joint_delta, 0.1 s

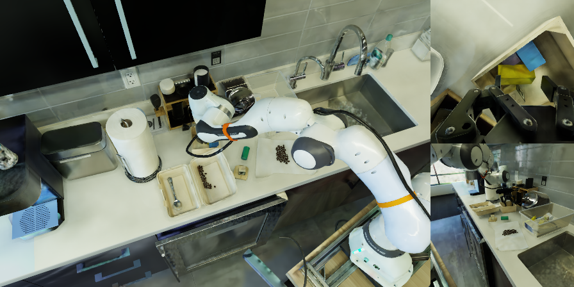R joints 14 65 5 -57 -16 122 2, 752 198 47, 5 -14 -99, -37 92 -15, 65. Camera 74 634 1188, 46 -32 -83, -58 -82 0

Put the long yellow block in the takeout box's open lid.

R494496501491500504496500
